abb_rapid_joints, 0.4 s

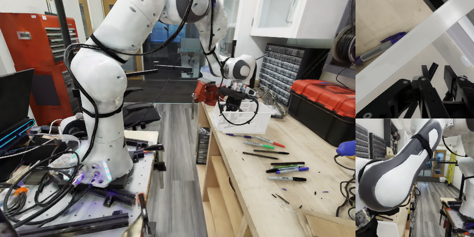R joints 34 40 -1 -96 -3 120 -13, 503 321 35, -22 -20 -95, -74 67 3, 28. Camera 209 -485 469, 3 89 -45, 100 -2 2
MoveAbsJ [34.1,40.4,-0.8,-95.6,-2.5,120.0,-13.3], vmax, fine, tool0;
g_MoveTo 27.5;

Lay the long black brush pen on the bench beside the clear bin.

MoveAbsJ [35.4,44.3,-1.8,-89.1,-3.3,111.0,-9.2], vmax, fine, tool0;
g_MoveTo 27.4;
